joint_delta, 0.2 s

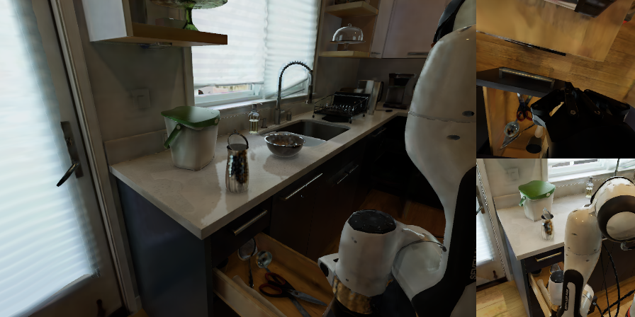R joints 52 20 1 -163 15 182 24, 214 254 -172, -2 0 -100, -23 97 0, 0. Camera 167 664 419, 62 -69 -37, -74 -67 1

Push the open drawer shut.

R472612515555495567489501
